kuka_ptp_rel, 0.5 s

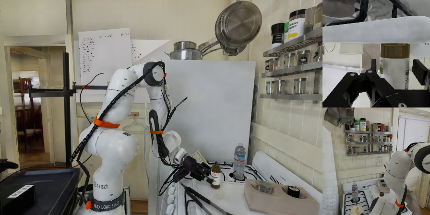R joints 48 21 -13 -142 -86 110 160, 488 54 102, 60 -76 -25, 78 62 0, 57. Camera 64 -611 522, 22 97 -10, 98 -22 3

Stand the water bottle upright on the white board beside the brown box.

PTP_REL {A1 0.47, A2 -11.64, A3 2.33, A4 -2.70, A5 4.89, A6 0.04, A7 -9.99}
GRIP(86.6)
